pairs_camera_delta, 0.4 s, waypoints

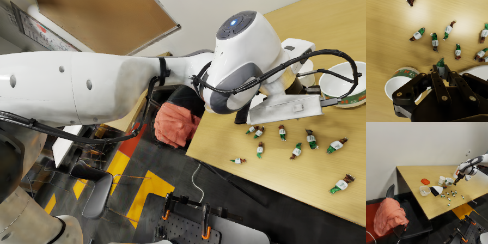R 327 -33 501, 71 38 60, -68 15 71, 18. Camera 636, -67 -45 -59

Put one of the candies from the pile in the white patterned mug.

position x=+75 y=-84 z=-28 rotation rx=+2.9 ry=+3.5 rz=+3.7 grip=-18
